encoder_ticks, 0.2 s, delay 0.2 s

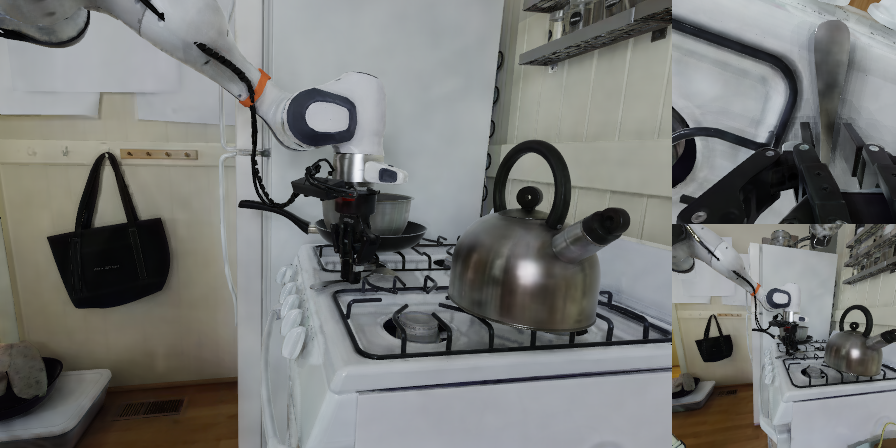R joints -19 22 -22 -104 9 122 -10, 496 -395 41, -2 1 -100, 57 82 0, 25. Camera -108 -661 251, 88 44 -17, 45 -89 4
1837,2298,1796,870,2153,3435,1933,25

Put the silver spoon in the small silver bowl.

1835,2307,1800,865,2160,3463,1916,0
